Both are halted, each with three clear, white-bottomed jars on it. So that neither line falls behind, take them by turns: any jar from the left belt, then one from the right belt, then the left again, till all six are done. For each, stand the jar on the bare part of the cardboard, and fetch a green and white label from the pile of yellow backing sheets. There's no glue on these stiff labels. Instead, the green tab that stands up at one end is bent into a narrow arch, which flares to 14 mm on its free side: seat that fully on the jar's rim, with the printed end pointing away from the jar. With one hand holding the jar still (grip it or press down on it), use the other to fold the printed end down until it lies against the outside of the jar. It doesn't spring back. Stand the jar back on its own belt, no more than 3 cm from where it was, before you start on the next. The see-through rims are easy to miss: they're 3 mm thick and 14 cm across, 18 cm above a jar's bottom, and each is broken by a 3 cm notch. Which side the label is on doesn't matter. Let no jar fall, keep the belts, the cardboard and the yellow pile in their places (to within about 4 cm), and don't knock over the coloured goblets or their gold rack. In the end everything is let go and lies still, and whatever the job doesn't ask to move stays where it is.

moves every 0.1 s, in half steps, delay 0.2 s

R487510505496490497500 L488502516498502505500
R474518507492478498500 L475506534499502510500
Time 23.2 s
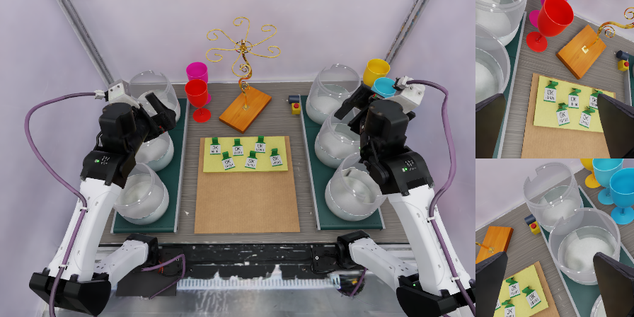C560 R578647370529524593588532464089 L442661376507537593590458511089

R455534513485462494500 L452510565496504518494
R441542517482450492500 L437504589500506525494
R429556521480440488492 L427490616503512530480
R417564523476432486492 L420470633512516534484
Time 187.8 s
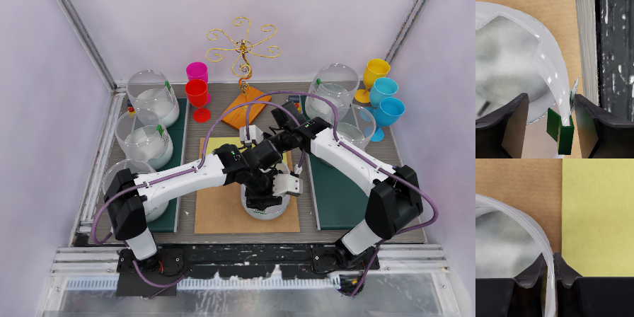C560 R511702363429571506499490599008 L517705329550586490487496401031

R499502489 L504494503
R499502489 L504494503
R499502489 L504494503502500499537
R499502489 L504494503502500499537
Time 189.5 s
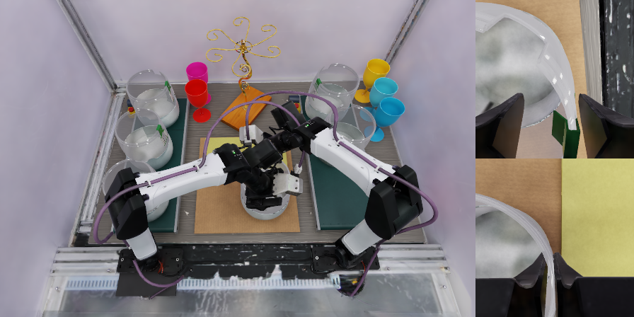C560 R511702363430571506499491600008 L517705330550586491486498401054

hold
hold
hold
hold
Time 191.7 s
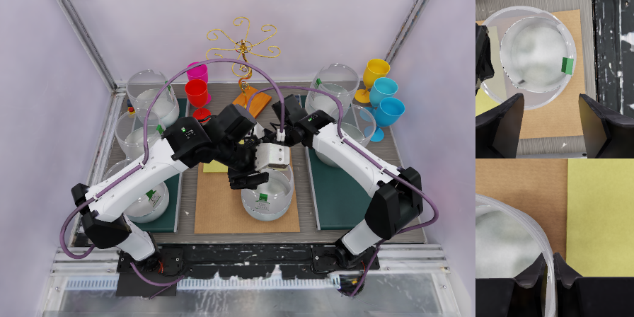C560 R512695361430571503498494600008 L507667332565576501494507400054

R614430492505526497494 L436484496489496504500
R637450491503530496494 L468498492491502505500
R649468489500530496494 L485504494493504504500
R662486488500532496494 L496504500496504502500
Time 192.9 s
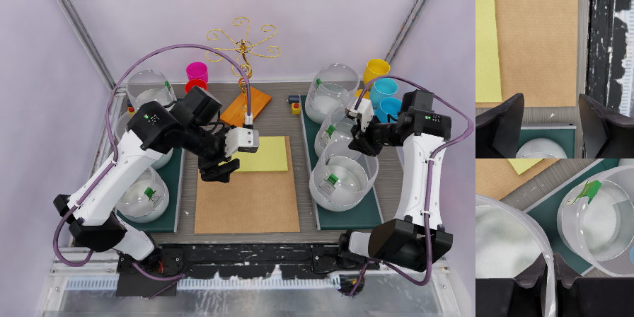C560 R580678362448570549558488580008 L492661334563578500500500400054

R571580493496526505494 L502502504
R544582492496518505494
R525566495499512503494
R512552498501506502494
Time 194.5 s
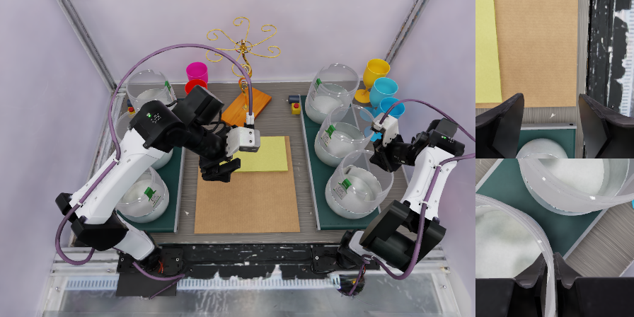C560 R598695360458571557575491565008 L493662334562578500500500400054

hold
R500510500
R500518500
R500518500500500500534
R502512499500500500534
R503514501499500498530
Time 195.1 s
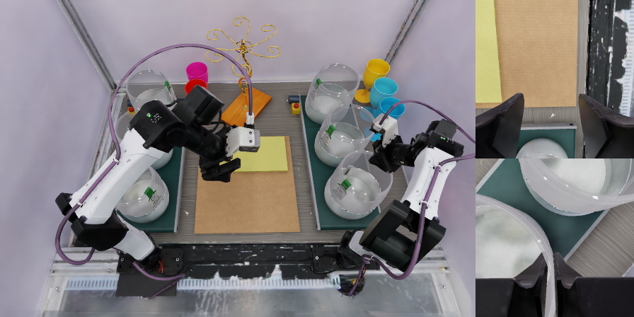C560 R598695360458570558575491565009 L493662334562578500500500400054

R508510498
R508512498497502495500
R507512496495502496500
R507512496495502496500
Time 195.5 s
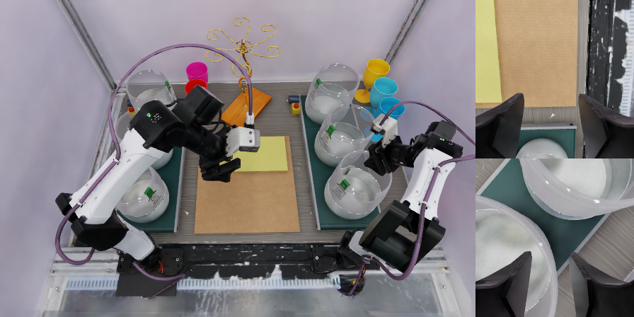C560 R597696360456568559575492566040 L493662334562578500500500400054

R508484498505502488500
R508458498514502483500
R508418498527502474500
R509384500536502466500
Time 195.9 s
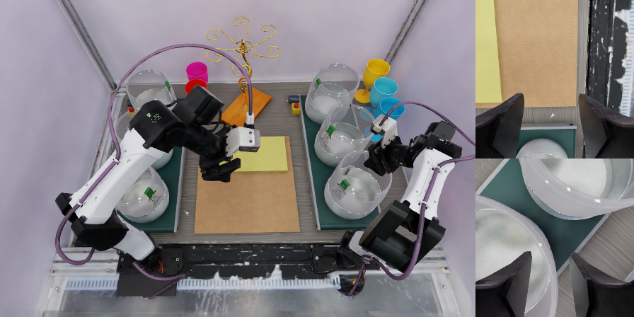C560 R597696360457568559575490566040 L493662334562578500500500400054

R513380502533502468500
R514390504527502474500
R513426502511502487500
R509454500498502496500
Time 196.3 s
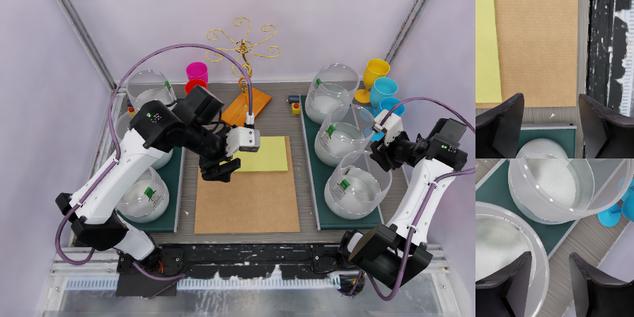C560 R597680360466562571572469562040 L493662334562578500500500400054

R505472497491502500500
R504482498489502504500
R502492495489502504500
R502498495491502500500
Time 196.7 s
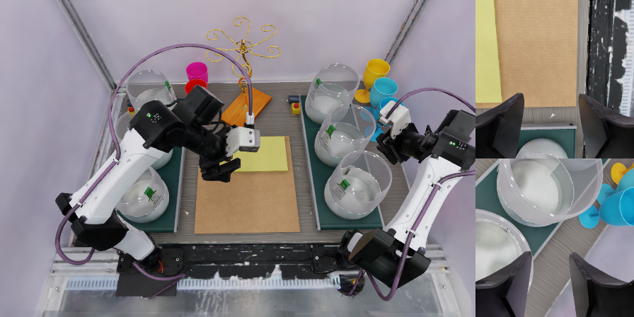C560 R598672361468560573572465560040 L493662334562578500500500400054

R503498496493502499500
R503498496
R505496497
R506496499
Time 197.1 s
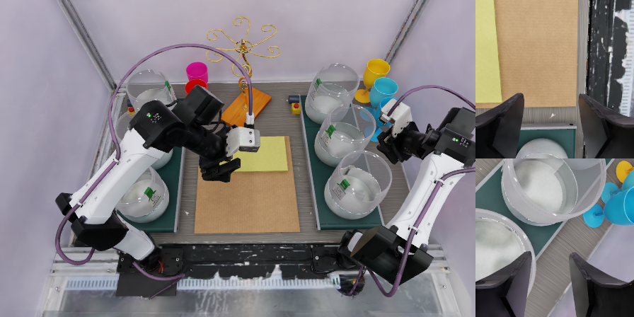C560 R598672361467561572572468561040 L493662334562578500500500400054

R504498500
hold
hold
hold
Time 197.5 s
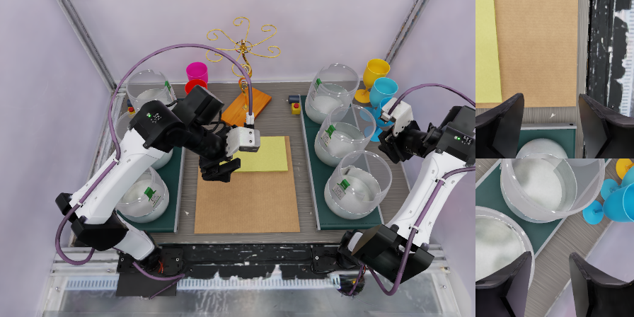C560 R599671360468563571573468561040 L493662334562578500500500400054

hold
hold
hold
hold
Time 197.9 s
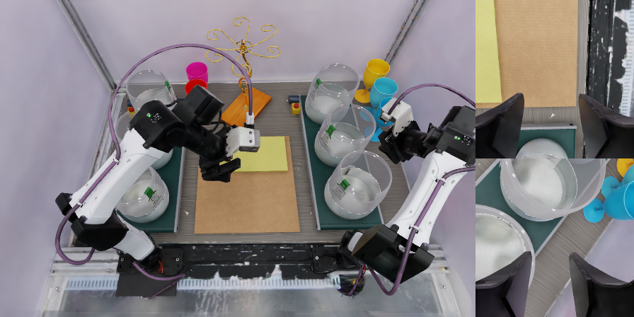C560 R599672360469563571573468561040 L493662334562578500500500400054

hold
hold
hold
hold
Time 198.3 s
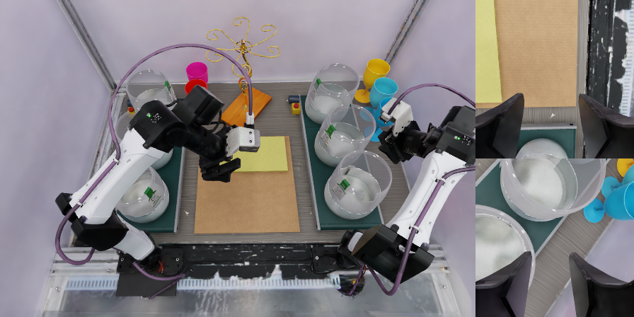C560 R599672360468563571573469561040 L493662334562578500500500400054

hold
hold
hold
hold
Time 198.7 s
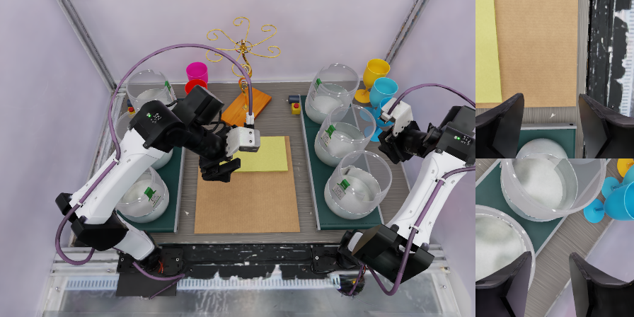C560 R599672360468563571573469561040 L493662334562578500500500400054

done
